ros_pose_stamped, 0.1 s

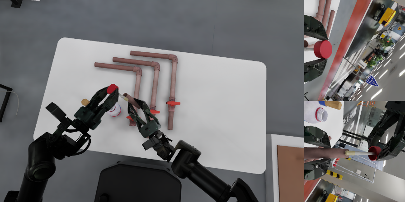R 509 62 178, 75 67 3, 62 -71 33, 25. L 523 127 292, 87 -45 -19, -27 -77 58, 42. Camera 358 -42 964, 20 3 -98, 14 -99 0
right_pose: {position: {x: 0.5095, y: 0.0621, z: 0.1780}, orientation: {x: -0.600, y: -0.356, z: -0.704, w: 0.138}}
right_gripper: {position: 0.0254}
left_pose: {position: {x: 0.5232, y: 0.1273, z: 0.2920}, orientation: {x: 0.770, y: 0.060, z: 0.539, w: 0.337}}
left_gripper: {position: 0.0424}

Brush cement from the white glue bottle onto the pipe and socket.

right_pose: {position: {x: 0.5098, y: 0.0618, z: 0.1777}, orientation: {x: -0.599, y: -0.356, z: -0.704, w: 0.139}}
right_gripper: {position: 0.0000}
left_pose: {position: {x: 0.5236, y: 0.1341, z: 0.2864}, orientation: {x: 0.770, y: 0.060, z: 0.538, w: 0.337}}
left_gripper: {position: 0.0000}
